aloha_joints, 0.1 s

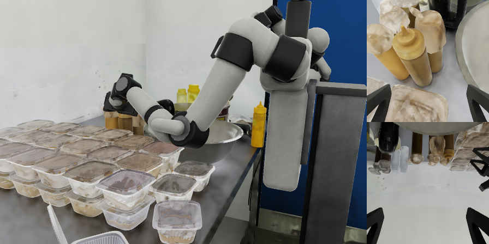R joints 49 77 126 -136 15 -68 -80, 283 -256 418, 79 -2 -62, 0 100 -2, 89. L joints -23 8 -22 -99 -12 35 -62, 572 -70 209, 26 -81 -52, -96 -24 -11, 80. Camera -99 957 486, 38 -89 -25, -92 -40 2
[-0.395, 0.141, -0.381, -1.737, -0.203, 0.606, -1.078, 0.89, 0.847, 1.337, 2.208, -2.381, 0.259, -1.188, -1.394, 0.99]

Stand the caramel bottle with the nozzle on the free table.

[-0.482, -0.006, -0.391, -1.592, -0.249, 0.748, -1.003, 0.89, 0.847, 1.337, 2.208, -2.381, 0.259, -1.188, -1.394, 0.99]
